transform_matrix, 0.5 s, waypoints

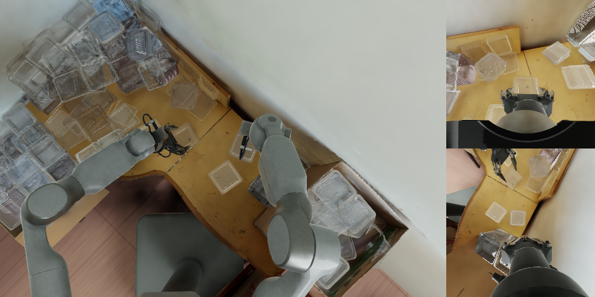R 549 -323 236, 8 -8 -99, 95 -29 10, 0. L 601 -26 54, 25 -43 -87, -86 -51 0, 89. Camera 346 -172 1479, 14 -1 -99, -2 -100 0
right matrix: 0.296 0.952 0.082 0.549 0.954 -0.290 -0.082 -0.323 -0.054 0.102 -0.993 0.236; gripper: 0.000
left matrix: 0.447 -0.858 0.253 0.601 -0.742 -0.514 -0.430 -0.026 0.499 0.005 -0.867 0.054; gripper: 0.089

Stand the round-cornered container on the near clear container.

right matrix: 0.296 0.951 0.083 0.549 0.954 -0.290 -0.081 -0.323 -0.053 0.103 -0.993 0.236
left matrix: 0.441 -0.859 0.259 0.592 -0.746 -0.511 -0.426 -0.030 0.498 -0.005 -0.867 0.062; gripper: 0.080
